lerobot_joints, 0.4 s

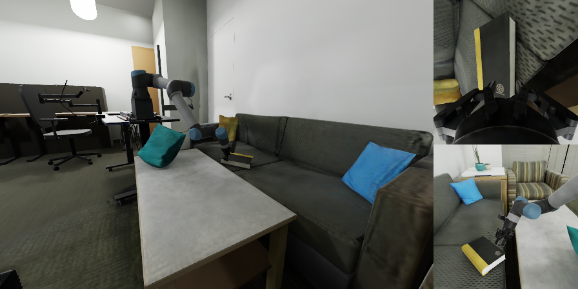R joints -167 13 36 -124 -53 -21, 636 437 25, -34 53 -78, 37 -68 -63, 50. Camera 1516 -378 422, -76 60 -24, 62 78 0
{"j1.pos": -167.0, "j2.pos": 12.9, "j3.pos": 35.7, "j4.pos": -123.6, "j5.pos": -53.4, "j6.pos": -21.0, "grip.pos": 59}

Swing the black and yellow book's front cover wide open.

{"j1.pos": -166.0, "j2.pos": 17.8, "j3.pos": 30.1, "j4.pos": -123.4, "j5.pos": -52.7, "j6.pos": -20.6, "grip.pos": 59}
